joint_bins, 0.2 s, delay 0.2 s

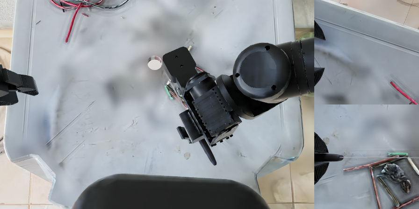R joints -105 -37 125 -130 -161 22 -61, 237 -97 75, -7 -4 -100, 44 -90 0, 14. L joints -7 87 -20 -125 158 35 57, 315 265 108, 10 -29 -95, 29 -91 31, 41. Camera 138 10 851, 20 -2 -98, -1 -100 2

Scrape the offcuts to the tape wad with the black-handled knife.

122 123 128 128 124 135 127 0 128 128 128 128 128 128 128 115
